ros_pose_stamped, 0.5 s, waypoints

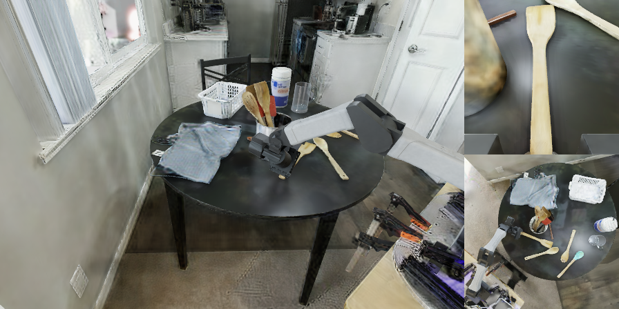R 540 42 14, 26 -72 -64, -96 -29 -7, 21. Camera 84 654 601, 65 -52 -56, -62 -79 1
pose: {position: {x: 0.5403, y: 0.0419, z: 0.0137}, orientation: {x: 0.718, y: -0.553, z: 0.357, w: 0.227}}
gripper: {position: 0.0209}

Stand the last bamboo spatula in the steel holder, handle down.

pose: {position: {x: 0.4567, y: 0.1098, z: 0.0212}, orientation: {x: 0.729, y: -0.543, z: 0.348, w: 0.228}}
gripper: {position: 0.0000}
